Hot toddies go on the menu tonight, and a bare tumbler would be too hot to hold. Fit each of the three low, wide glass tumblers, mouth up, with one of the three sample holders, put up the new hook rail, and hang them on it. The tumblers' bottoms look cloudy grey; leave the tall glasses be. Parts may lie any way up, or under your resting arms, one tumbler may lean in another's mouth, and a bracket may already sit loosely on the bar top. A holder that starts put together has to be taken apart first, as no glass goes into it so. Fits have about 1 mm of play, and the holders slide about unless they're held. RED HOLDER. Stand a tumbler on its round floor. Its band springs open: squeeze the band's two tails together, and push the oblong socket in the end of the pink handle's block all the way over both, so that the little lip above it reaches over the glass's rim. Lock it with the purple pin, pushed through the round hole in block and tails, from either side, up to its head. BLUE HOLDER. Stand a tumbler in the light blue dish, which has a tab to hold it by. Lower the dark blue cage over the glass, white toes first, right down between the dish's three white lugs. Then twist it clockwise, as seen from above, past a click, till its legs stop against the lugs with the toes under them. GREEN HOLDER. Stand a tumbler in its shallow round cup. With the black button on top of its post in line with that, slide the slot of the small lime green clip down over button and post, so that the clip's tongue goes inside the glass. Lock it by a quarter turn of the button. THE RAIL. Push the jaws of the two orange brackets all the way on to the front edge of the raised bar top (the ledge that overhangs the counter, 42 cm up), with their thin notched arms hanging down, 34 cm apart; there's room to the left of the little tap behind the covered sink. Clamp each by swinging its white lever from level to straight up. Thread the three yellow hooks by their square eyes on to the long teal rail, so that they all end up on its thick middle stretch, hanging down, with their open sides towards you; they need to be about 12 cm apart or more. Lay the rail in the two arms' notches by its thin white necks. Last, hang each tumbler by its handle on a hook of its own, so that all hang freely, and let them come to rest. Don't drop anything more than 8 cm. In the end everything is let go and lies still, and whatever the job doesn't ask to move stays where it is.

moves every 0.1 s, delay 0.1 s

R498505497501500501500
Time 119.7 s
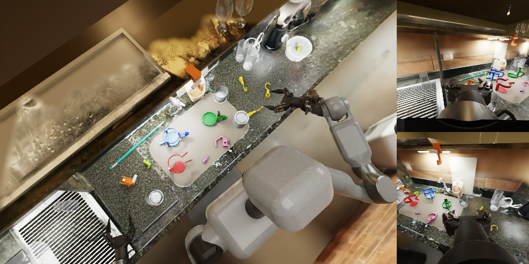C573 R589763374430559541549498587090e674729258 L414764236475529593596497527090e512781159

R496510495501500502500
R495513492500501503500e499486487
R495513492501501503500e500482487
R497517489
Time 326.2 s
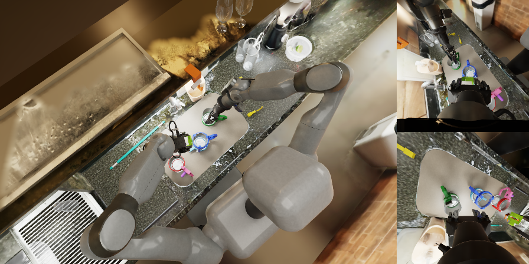C573 R514788355458590488460469414056e608655342 L493770322536587533527525407048e443653228

R493491492492501504500
R493491492492501504500e499500500
R494491491491501504500e496498500
R495493493492501503500
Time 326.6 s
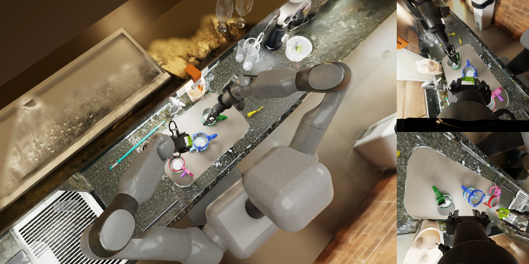C573 R511784350452585477462456419056e610657343 L493770322536587533527525407048e443653228

R496494493492501503500
R495493492492501503500
R494492492492502504500e497501502
R492491491491501504500e495500501
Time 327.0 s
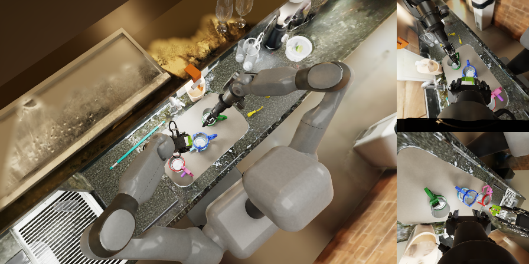C573 R509781346447578467463444425056e610658344 L493770322536587533527525407048e443653228

R496494492492501503500
R495493493492501503500
R494492490491501503500
R493492491491501504500e494502503
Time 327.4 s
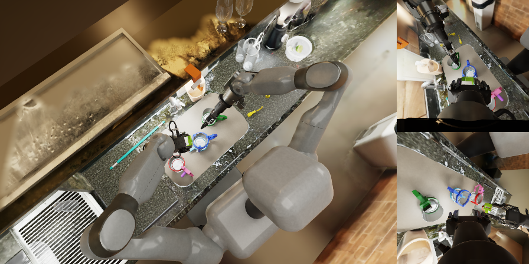C573 R507778342444572458465434433056e609659345 L493770322536587533527525407048e443653228

R494492491492501504500e492500502
R496495493493501503500
R495493491492501503500
R494492491491501503500
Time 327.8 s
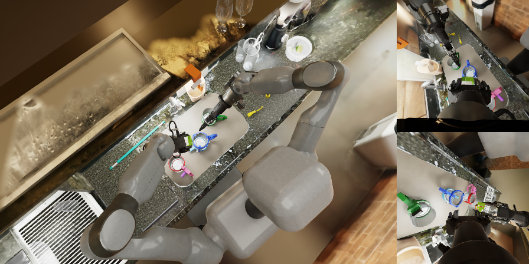C573 R505775337440563451469425442056e608661346 L493770322536587533527525407048e443653228

R493492491491501504500e493504504
R494493492492501504500e491503504
R496495491492501503500
R494493491491501503500
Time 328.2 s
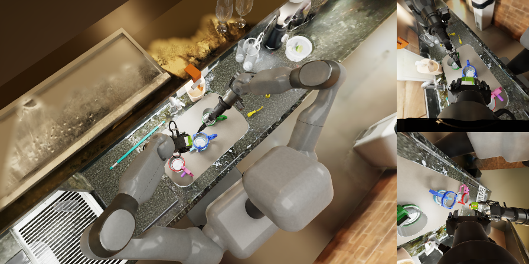C573 R503771333436553444473417452056e607663348 L493770322536587533527525407048e443653228

R494493491491501503500
R494493491492501504500e491504505
R494492490491501504500e489504505
R495495490491500503500
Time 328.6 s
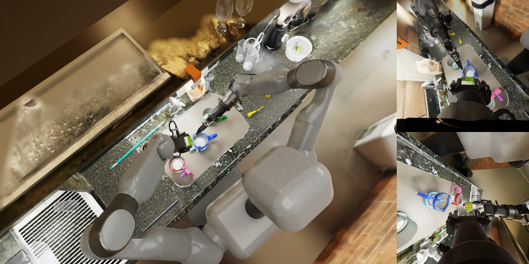C573 R500767328433541438478410464056e605666350 L493770322536587533527525407048e443653228

R495495491492500503500
R496497496496501501500
R498499500e496499500
hold
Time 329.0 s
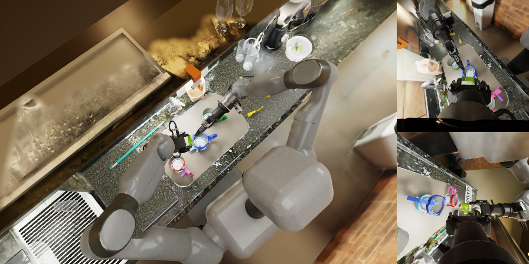C573 R499766326432536436479407470056e604667352 L493770322536587533527525407048e443653228

hold
hold
hold
R496501497499500502500
R494503494498499503500
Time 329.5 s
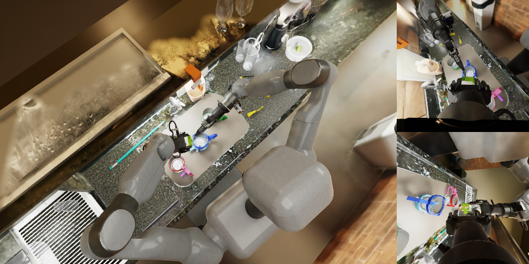C573 R499766326431535436480407470056e603667352 L493770322536587533527525407048e443653228

R496503494
R496504496e488498501
R494503496e486496499
R495505494
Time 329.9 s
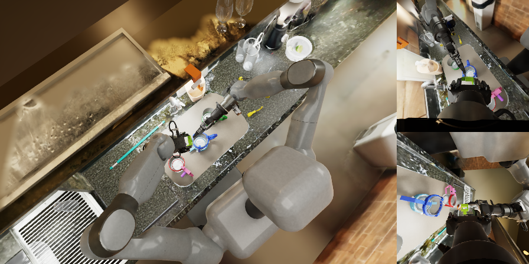C573 R496766324431533435482406472056e600668353 L493770322536587533527525407048e443653228

R495505494
R495504494
R495503495
R496502495
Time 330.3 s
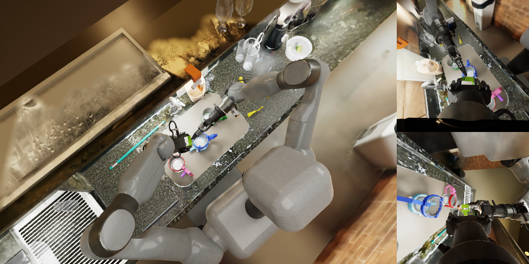C573 R495768322431533435482406472056e597668353 L493770322536587533527525407048e443653228

R496502495e491497499
R496502495e490497499
R497503496
R498503496
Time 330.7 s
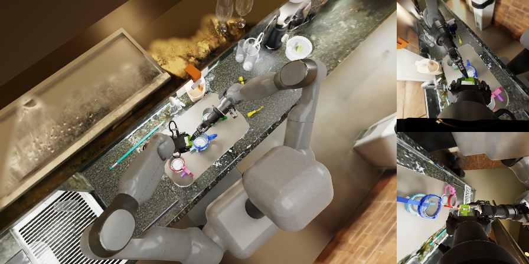C573 R493768321431533435482406472056e594668353 L493770322536587533527525407048e443653228

R497503496
R496503495
R496502496
R496502496
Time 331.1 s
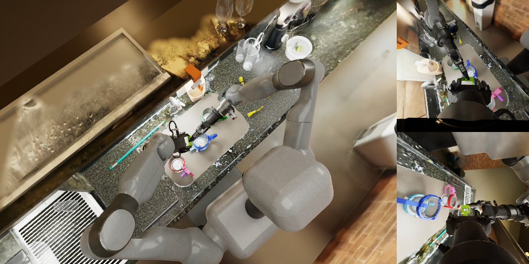C573 R492769319431533435482406472056e593668353 L493770322536587533527525407048e443653228

R496502496
R497502496
R499501497
R499501498
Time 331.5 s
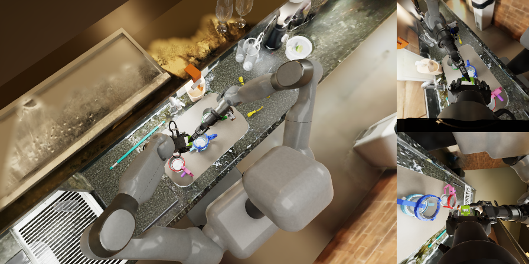C573 R491769318431533435482406472056e592668354 L493770322536587533527525407048e443653228

hold
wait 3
R500500500500500500460
R500500500500500500460
R500500500500500500460
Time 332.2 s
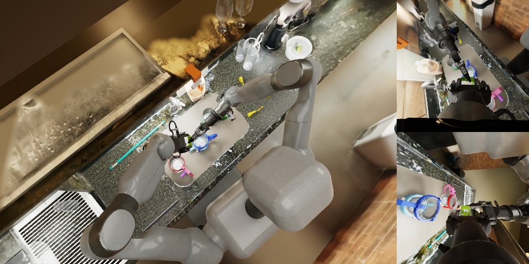C573 R491770318431533435481406471034e591668354 L493770322536587533526525407048e443653228

R500499500500500500467
R500499500500500500467
R500499500500500500467
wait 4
L500500500500500500514
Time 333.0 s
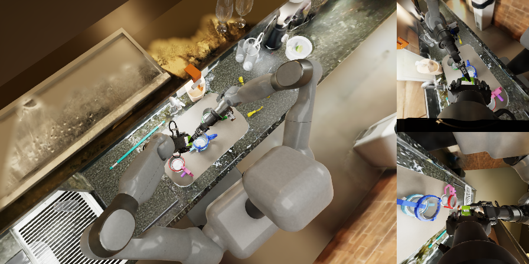C573 R491770318431533435481406471034e591668354 L493770322536587534526525407048e443653228

L500500500500500500511
L499500500500500500509
hold
hold
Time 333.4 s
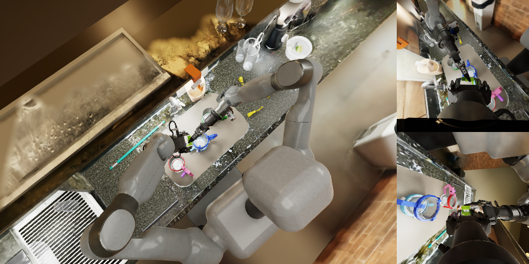C573 R491770318431533435482406472034e591668353 L493770322536587533526525407057e443653228

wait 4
L498495498
L496490496
L495487496
L496488496
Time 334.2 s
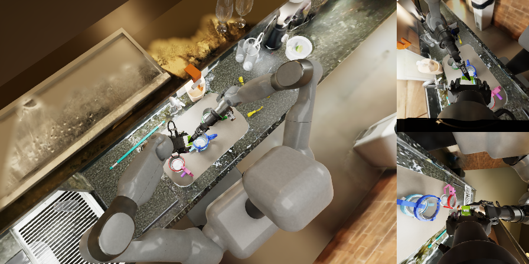C573 R491770318431533435482406472034e591668354 L492766321536587533526525407057e444652225

R501504501 L496488495
R503507502 L496488494
R503509504 L496487494e496502485
R503508505 L497488495e496503486
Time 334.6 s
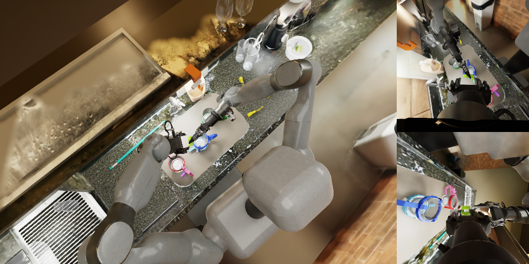C573 R491772318432533435481406471034e591669354 L489762318536587533526525407057e444652220

R505509508500504497490 L499493498
R507509511499506493490 L500498500
R508507510498506491490
R508504511499508489490
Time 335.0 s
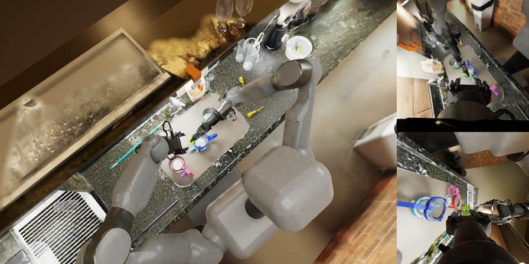C573 R494775322431538439472407474034e592667353 L489760318536587533526525407057e443652218

R509502511499510486490
R509500510499511485490
R509500511499511485490
R510500510498510485490e500476481
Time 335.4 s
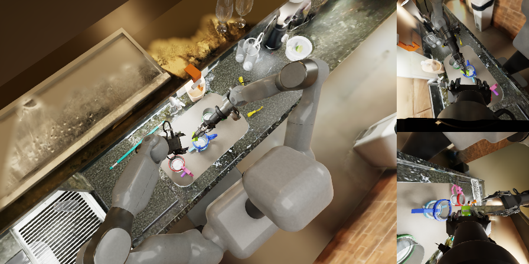C573 R497777326431551448449415483034e591659347 L489760318536587534526525407057e443652218

R510501511498510485490e501478482
R509500512497512486490
R510500512497512487490
R507501508499506492490e506492492
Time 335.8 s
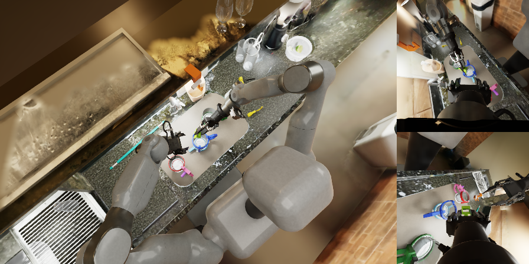C573 R501777331435562456431427498034e590651340 L489760318536587534526525407057e443652218

R507501508498506492490e513496496
R505498511495511491490
R504498509498508494490
R507501509498508493490e510497497
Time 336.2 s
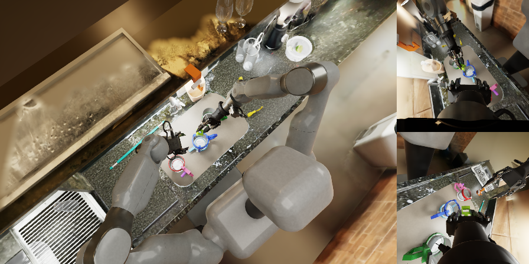C573 R504778334438568460424435508034e590648337 L489760318536587533526525407057e443652218

R509502511495512491490e514498498
R504497508496509496490
R506499508496508495490
R509501510493512493490e510500499
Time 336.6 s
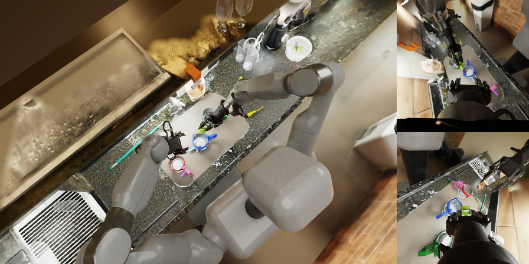C573 R507778337440571463420444523034e593646335 L489760318536587533526525407057e443652218

R507502510496509494490e520504504
R504499511496509496490
R505498513494512495490
R506500511496510496490e518504502
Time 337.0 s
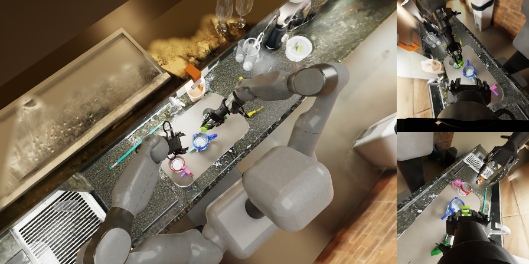C573 R510779340441574466420455540034e597647335 L489760318536587533526525407057e443652218

R507501511496510495490e526507505
R505497510493513496490
R504498509496509497490
R507501511496510496490e523508504
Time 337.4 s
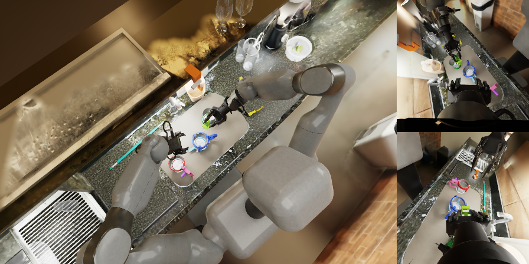C573 R513780343442576469424463553034e603648336 L489760318536587533526525407057e443652218

R508501513494513494490e530512506
R502497510495510498490
R503497511496510498490
R507500512494513495490e520508501
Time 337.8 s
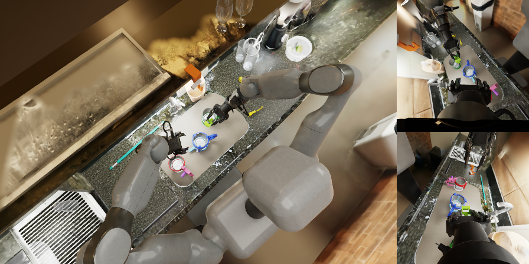C573 R515780347443577472431473567034e610650337 L489760318536587533526525407057e443652218

R507500510496510496490e524511503
R502497510496511499490
R505499512495514497490
R507501508496510497490e517508500
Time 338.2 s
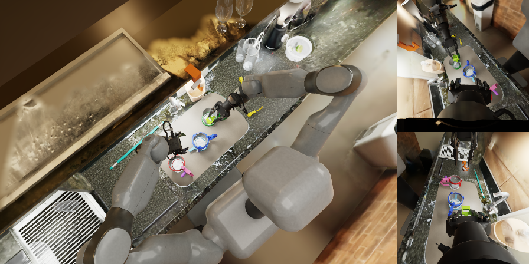C573 R518781351443579477442482580034e616653337 L489760318536587533526525407057e443652218

R508501508496510497490e522510501
R506499509495514497490
R504498507497511498490
R506500507498510498490e518508498
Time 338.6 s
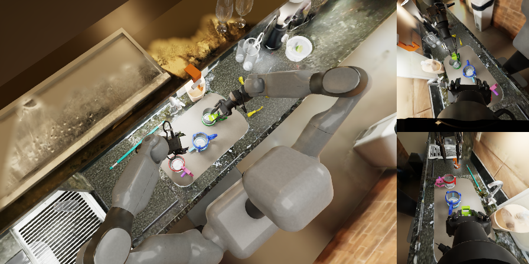C573 R521781355444581481454489588034e621655336 L489760318536587533526525407057e443652218

R508501509497512497490e522512499
R503498507497512499490
R502498506498511499490
R505500506498510498490e516509498
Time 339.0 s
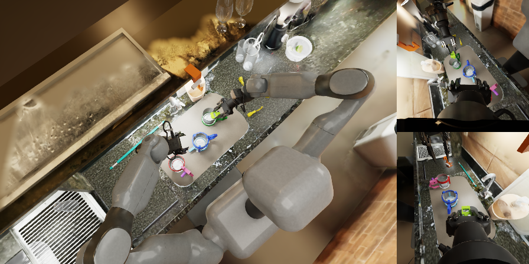C573 R523781358445582488469494595034e627657336 L489760318536587533526525407057e443652218

R506501506498509498490e519512499
R502498505498508500490
R502499504499508500490
R504500505499508499490
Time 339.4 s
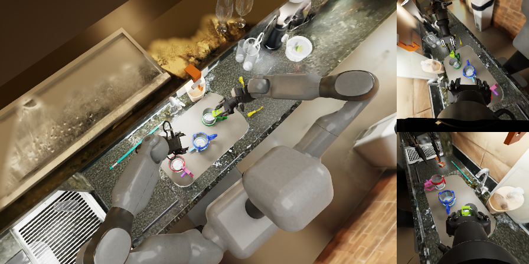C573 R525781360445583493481496598034e631660335 L489760318536587533526525407057e443652218

R504501503499507499490e515513500
R504501504499506499490e518517501
R500499502499505500490
R501499503499506500490
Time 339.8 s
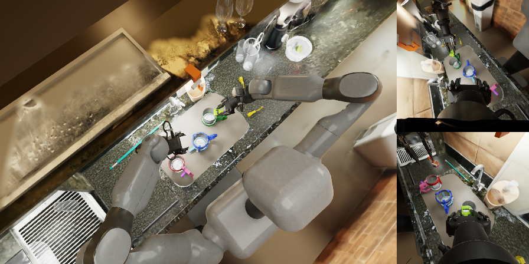C573 R527782362447585497490498599034e635663335 L489760318536587533526525407057e443652218

R502499503499506499490e510510500
R503500503499506499490e511511500
R500498503499506500490
R502499503499506499490
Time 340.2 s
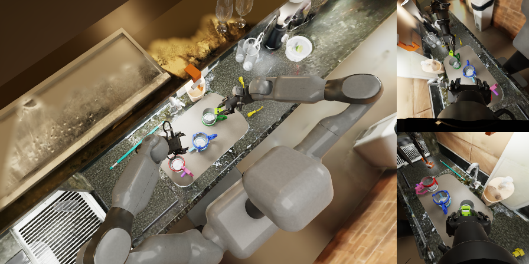C573 R528782363448585500499499600034e638666335 L489760318536587533526525407057e443652218

R503500503499506499490
R503500503499506499490
R502500502499504499490
hold
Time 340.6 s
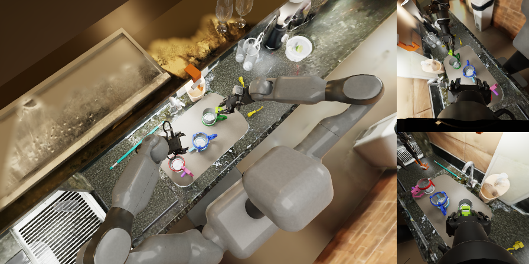C573 R529782365449586503506500600034e638666334 L489760318536587533526525407057e443652218

hold
hold
hold
L505509511499497497532
L511517522498495495532
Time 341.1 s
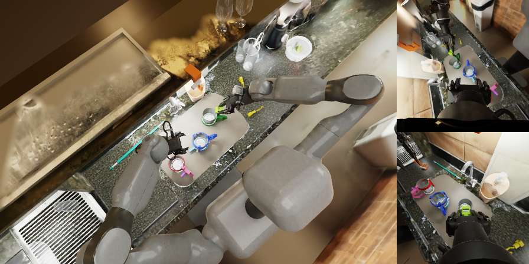C573 R529782365449586503507501600034e638666334 L490761319537587534528524407067e442653221

L512522527498494494522
L506512518499496496506e493513520
L506513518498496497500e492515520
L510515525499495495500
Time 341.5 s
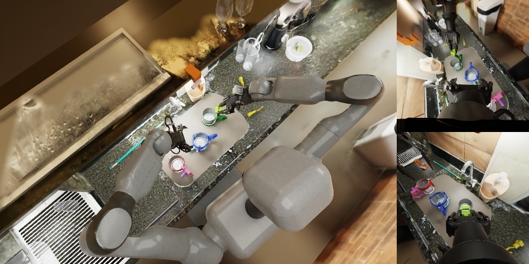C573 R529782365449586503507501600034e638666334 L494767328540585534536519409089e440658231

L513521528498494494500
L507513518499496496500
L507512519499496497500
L509516525499495495500
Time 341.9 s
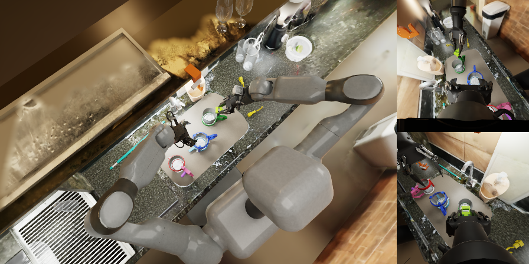C573 R529782365449586503507501600034e638666334 L498774336543583535543515411089e439665241

L512521528498494494500e495528529
L506513519499496496500e495521516
L508512519499496496500
L510515526499495495500
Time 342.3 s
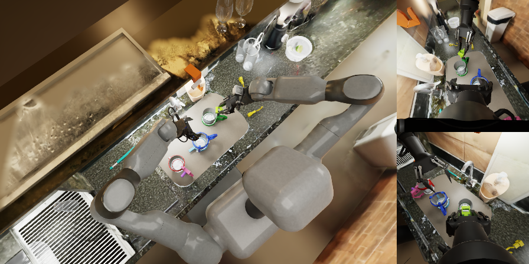C573 R529782365449586503507501600034e638666334 L502780345547581536550510414089e438673250

L512520526498495495500
L506513519499496497500e497524514
L505510516499497497500e495523509
L505509517499496496500
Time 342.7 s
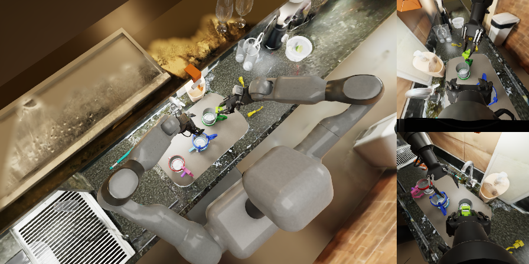C573 R529782365449586503507501600034e638666334 L506786352549579537555505416089e438680257

L505509515499496497500
L504507512500497498500
L503506510e498515505
L502505509500499499500e497516503
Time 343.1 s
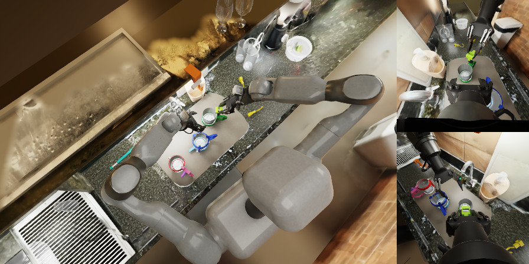C573 R529782365449586503507501600034e638666334 L508790357550578537558502418089e438686260

L502503508500498498500
L500503506
L500503505
L501503505500499499500
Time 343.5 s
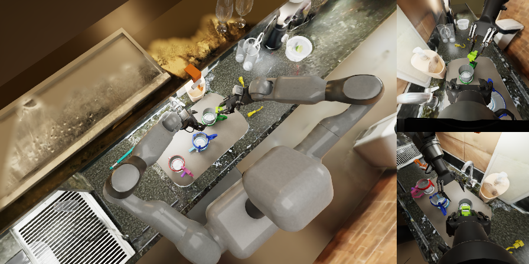C573 R529782365449586503507501600034e638666334 L509791359551577538559501419089e437690261

L502502506e498511502
L501502506500499499500e497512501
L500501504
L499500502
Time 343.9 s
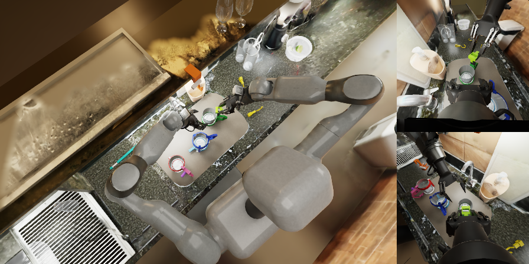C573 R529782365449586503507501600034e638666334 L510792360552577538560500420089e437693262

L499500501
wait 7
R499501500501500502490
R499501499501501503490
R500503497
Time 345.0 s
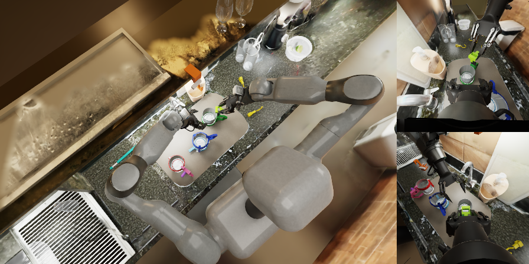C573 R529783365448585504507500600034e639666334 L510792360551577539560500420089e437693262

R499503499
R499505500
R500506500
R499503500
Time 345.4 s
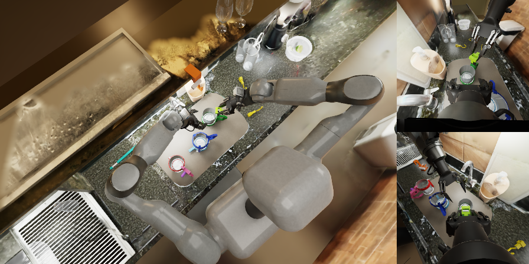C573 R529784364448585504508500600034e640667335 L510792360551577539560500420089e437693262

R499503500
R499504500
R499505500
R499503500
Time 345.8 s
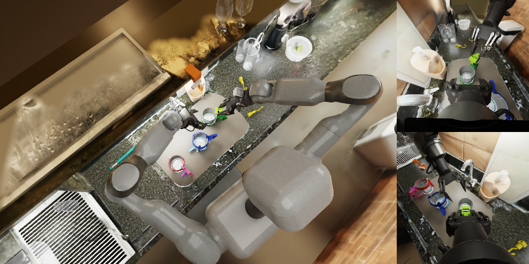C573 R529786364448585504508500600034e639668335 L510792360551577539560500420089e437693262

hold
hold
hold
hold
